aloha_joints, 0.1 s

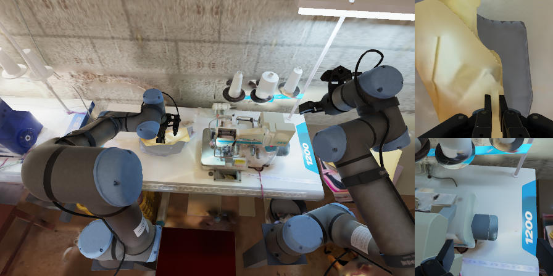R joints -72 -54 -112 -77 81 15, 372 -409 427, 48 0 -88, 1 -100 1, 87. L joints -94 -98 -117 -54 90 88, 468 187 101, 0 1 -100, -100 5 0, 9. Camera -145 7 1018, 56 -4 -82, -3 -100 3
[-1.644, -1.716, -2.049, -0.949, 1.574, 1.534, 0.10, -1.253, -0.934, -1.956, -1.345, 1.421, 0.257, 1.00]

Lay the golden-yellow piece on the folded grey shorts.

[-1.646, -1.712, -2.062, -0.938, 1.574, 1.531, 0.03, -1.253, -0.934, -1.956, -1.345, 1.421, 0.257, 1.00]
